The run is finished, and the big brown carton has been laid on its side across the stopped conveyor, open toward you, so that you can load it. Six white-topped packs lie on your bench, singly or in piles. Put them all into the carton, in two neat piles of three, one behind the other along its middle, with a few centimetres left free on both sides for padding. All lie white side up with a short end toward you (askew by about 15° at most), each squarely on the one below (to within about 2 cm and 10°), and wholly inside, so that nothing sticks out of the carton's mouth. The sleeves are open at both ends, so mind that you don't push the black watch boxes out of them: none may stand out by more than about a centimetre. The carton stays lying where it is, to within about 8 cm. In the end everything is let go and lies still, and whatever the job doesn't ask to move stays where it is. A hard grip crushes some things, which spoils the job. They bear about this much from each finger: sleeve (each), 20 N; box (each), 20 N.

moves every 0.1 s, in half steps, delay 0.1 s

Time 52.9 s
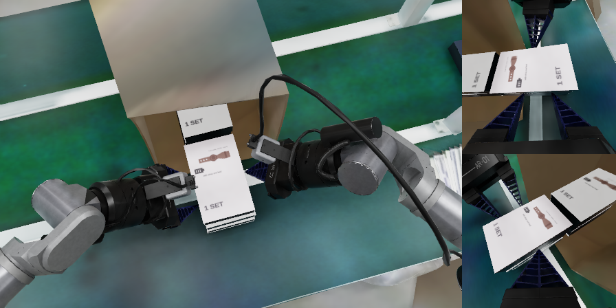C573 R504723310427568512524510597000e601667257 L478724300566570528526514404060e397659227

R505502497 L504500495
R509500498500500500500 L499498496500500500500
R508500500 L497498497
R510498503 L495498495
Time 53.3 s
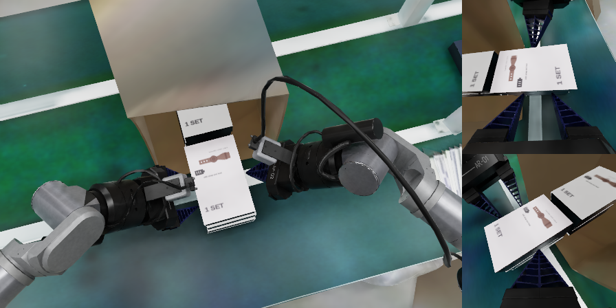C573 R505724310427567511524510597000e601667256 L477724300566570528526514404060e397659226

R512496503 L493496494
R515496504 L491496493
R512496501 L495496496
R508498502 L499498496
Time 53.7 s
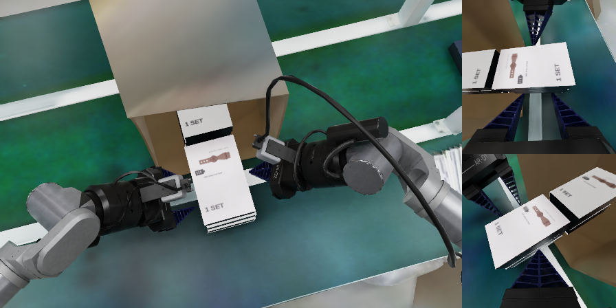C573 R507724311427567512524510597000e602667256 L476724299566570528526515405060e396658225

hold
hold
hold
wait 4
R510508472494514490500 L491508504500486494460
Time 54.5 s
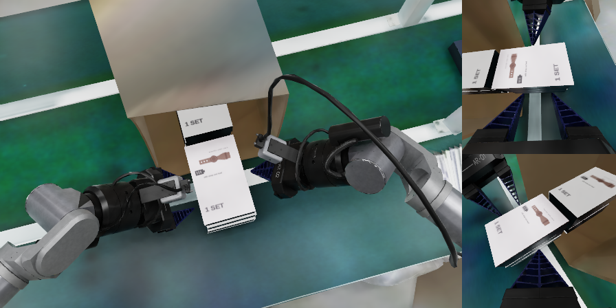C573 R507723311427567512524510597000e603666256 L476723298566570528526514404060e395659224

R519516445488526482500 L483514508501472490460
R506510450492512492500 L487512501500482494460
R507508452492514492500 L492510498502482492473
R520514443488526484500 L486512506503472488488
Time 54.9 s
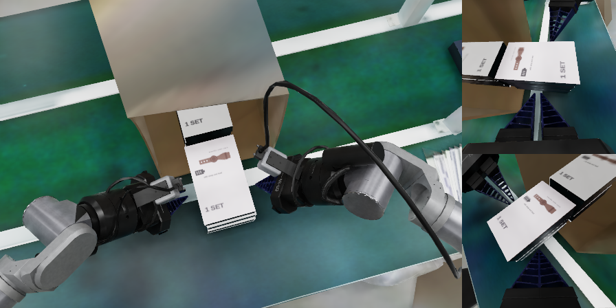C573 R511726303435574517539513591000e606664253 L473725300564566538540513409006e394660220

R507510452492512490500 L490512497500482492500
R509510453492514490500 L492510500502482492500
R518514443490526485500 L485510508503472488500
R503508451492514492500 L490510499500482492500
